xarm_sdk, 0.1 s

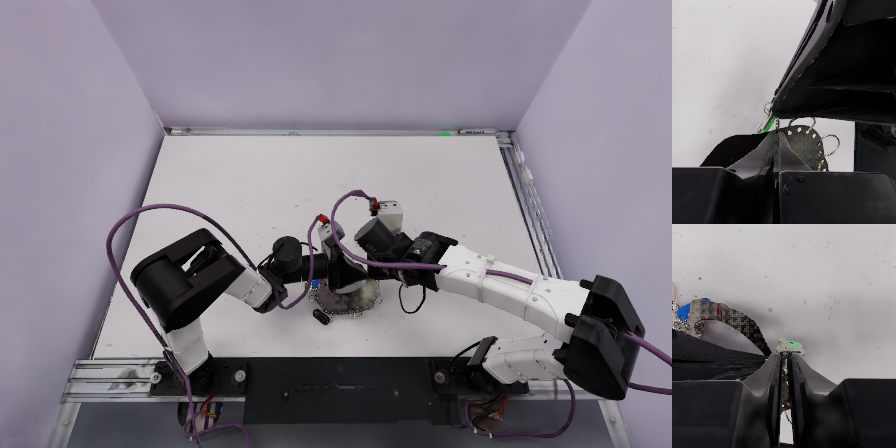R 223 -81 124, 57 14 -81, 10 -99 -10, 3. L 212 -54 103, 19 -98 -11, -85 -22 49, 1. Camera -110 11 854, 52 0 -86, 0 -100 0
right.set_servo_cartesian([222.5, -80.9, 123.9, -173.1, -35.4, 1.9])
right.set_gripper_position(26)
left.set_servo_cartesian([211.9, -54.3, 102.8, 102.6, -60.2, 0.3])
left.set_gripper_position(13)

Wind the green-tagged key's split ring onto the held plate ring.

right.set_servo_cartesian([217.5, -82.4, 122.5, -174.8, -21.3, 5.7])
right.set_gripper_position(0)
left.set_servo_cartesian([203.1, -55.2, 100.9, 110.5, -70.8, -9.4])
left.set_gripper_position(0)
